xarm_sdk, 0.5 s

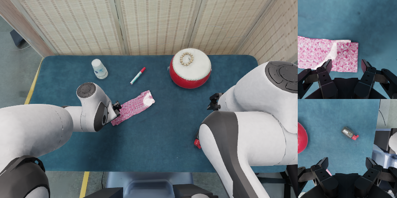R 338 -255 328, 4 1 -100, -100 1 -4, 85. L 468 170 48, 2 -5 -100, -52 85 -5, 66. Camera 199 -34 879, 39 0 -92, -4 -100 -2
right.set_servo_cartesian([337.6, -254.6, 327.7, -177.7, 0.9, -90.7])
right.set_gripper_position(849)
left.set_servo_cartesian([467.8, 169.5, 48.1, -177.0, -0.3, -148.3])
left.set_gripper_position(662)

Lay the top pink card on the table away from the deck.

left.set_servo_cartesian([467.8, 169.4, 35.6, -176.9, -0.4, -147.9])
